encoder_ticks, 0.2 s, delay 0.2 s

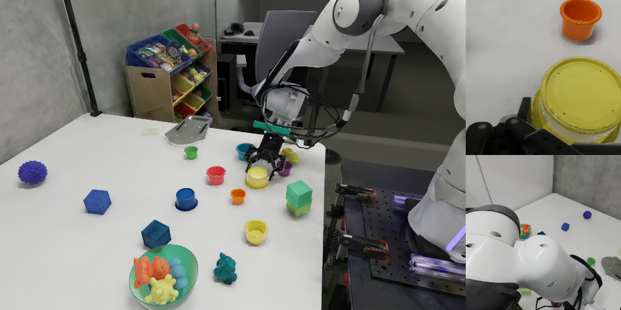R joints -49 62 4 -93 43 116 26, 466 -251 22, 21 76 -62, 97 -26 0, 88. Camera 349 561 659, 21 -81 -55, -97 -25 0
1485,2757,2096,987,2538,3363,2340,88

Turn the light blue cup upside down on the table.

1455,2665,2058,960,2579,3364,2414,48
